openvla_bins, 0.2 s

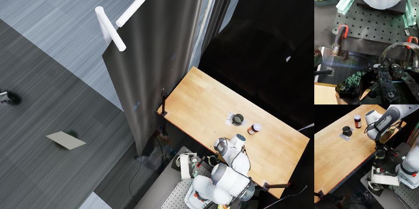R 476 458 1725, -26 70 67, -87 -47 16, 4. Camera 1870, 0 -38 -93

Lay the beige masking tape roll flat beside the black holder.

140 111 134 131 132 129 0
